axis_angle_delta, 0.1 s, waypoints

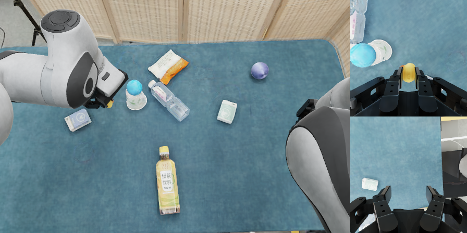R 332 -252 317, -1 0 -100, -100 3 1, 60. L 482 227 153, 0 0 -100, -88 47 0, 20. Camera 166 -6 836, 38 3 -93, 8 -100 0

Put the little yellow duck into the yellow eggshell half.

right position: 0.0 0.0 0.0; rotation: 0.19 0.58 -0.79 0.1; gripper: 5.9
left position: 2.8 2.7 -0.5; rotation: 0.01 -0.01 -1.00 3.5; gripper: 0.0
